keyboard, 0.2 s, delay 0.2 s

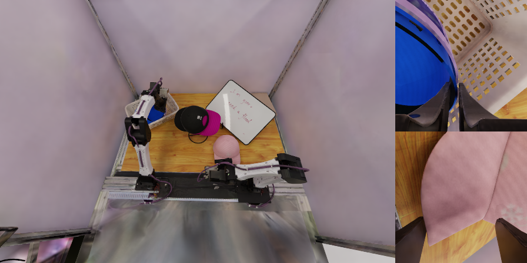R 175 896 291, -1 79 61, -10 -61 79, 66. L -257 835 677, 15 89 44, 97 -4 -25, 5. Camera 953, -1 86 51, 100 2 0

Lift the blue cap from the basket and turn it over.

R> x1 L> w1 x5
